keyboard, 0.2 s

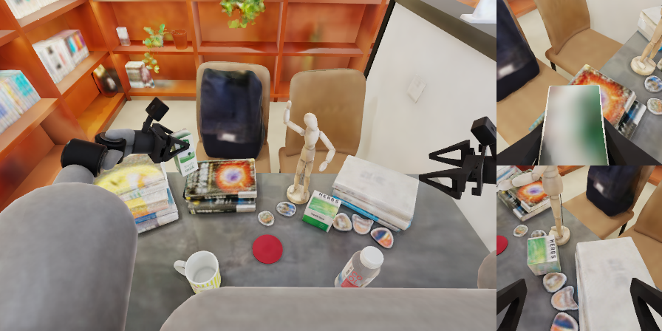R 422 406 390, -67 50 56, 64 0 77, 89. L -178 438 507, 69 48 54, 62 -1 -78, 38. Base. Camera 674, 0 72 69, 100 -1 0

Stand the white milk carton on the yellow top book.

L> a51 f5 w2 q6 x5
